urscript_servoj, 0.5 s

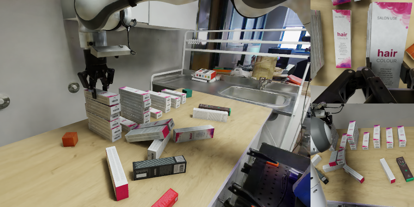R joints 19 40 2 -68 -2 106 17, 693 254 170, -2 -1 -100, -5 100 0, 45. Camera 135 569 365, 62 -70 -35, -75 -66 2
servoj([0.3331, 0.6952, 0.0276, -1.1902, -0.0295, 1.8574, 0.2967])
rq_move(126)

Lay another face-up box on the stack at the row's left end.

servoj([0.3315, 0.6949, 0.0290, -1.2014, -0.0308, 1.8786, 0.2959])
rq_move(67)
